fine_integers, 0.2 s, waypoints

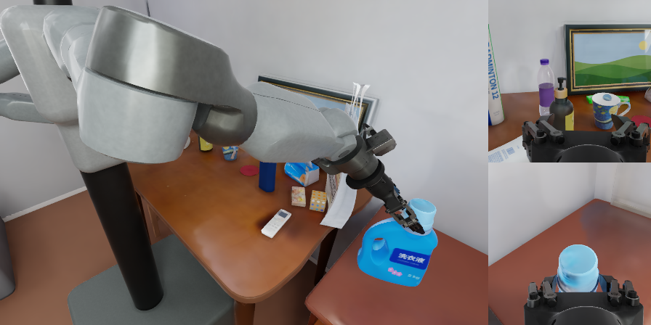R 455 -718 214, 52 -52 -67, -72 -69 -3, 65. L 297 209 211, 95 -15 -28, -15 -99 1, 89. Camera -108 -781 614, 56 65 -51, 76 -65 0
45546,-71824,21437,24149,-10506,10807,6501,29709,20916,21134,24274,-1733,18237,8940

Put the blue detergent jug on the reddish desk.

47360,-75083,17308,22742,-12041,10069,2456,29709,20916,21134,24274,-1733,18237,8940
